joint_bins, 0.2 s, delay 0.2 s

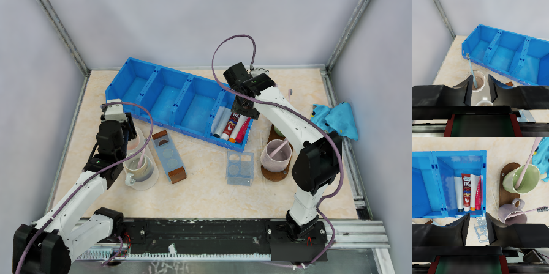R joints 30 103 99 -63 26 47, 373 -148 187, 50 -20 -84, -37 -93 -1, 42. L joints -15 55 31 9 -24 -5, 338 278 197, 96 15 -25, 15 -99 -3, 38. Camera -159 -26 964, 49 2 -87, 0 -100 -3

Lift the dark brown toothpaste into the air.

133 140 129 133 128 135 126 130 130 147 103 142 130 135
